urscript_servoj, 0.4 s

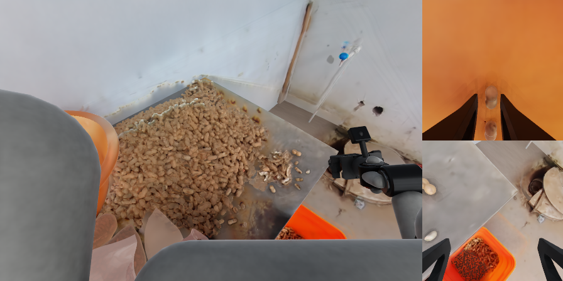R joints 27 31 24 -136 14 60 -12, 472 -367 88, 72 -12 -69, 1 -98 18, 89. L joints -35 70 -56 -69 12 18 -49, 388 528 22, 0 0 -100, -79 -62 1, 22. Torso joints 661. Base. Camera 64 58 616, 69 0 -72, 0 -100 -1
servoj([0.4705, 0.5323, 0.4221, -2.3817, 0.2416, 1.0398, -0.2010]) # right
rq_move(2) # right
servoj([-0.6159, 1.2159, -0.9775, -1.2111, 0.2105, 0.3109, -0.8508]) # left
rq_move(192) # left
set_torso([0.661])
set_base([0.000, 0.000, 0.0000])

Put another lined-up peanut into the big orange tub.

servoj([-0.6748, 1.2868, -1.0216, -1.3095, 0.2435, 0.3419, -0.8713]) # left
rq_move(188) # left
set_base([0.000, 0.000, -0.0001])
